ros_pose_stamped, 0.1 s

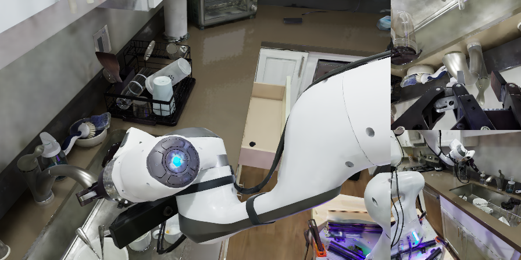R 665 62 226, 63 -31 -71, 56 82 13, 39. Camera 355 447 764, 18 -75 -64, -97 -24 0
pose: {position: {x: 0.6649, y: 0.0623, z: 0.2263}, orientation: {x: 0.294, y: 0.876, z: -0.053, w: 0.378}}
gripper: {position: 0.0386}

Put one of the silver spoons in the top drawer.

pose: {position: {x: 0.6310, y: 0.0694, z: 0.1511}, orientation: {x: 0.412, y: 0.829, z: -0.085, w: 0.369}}
gripper: {position: 0.0383}
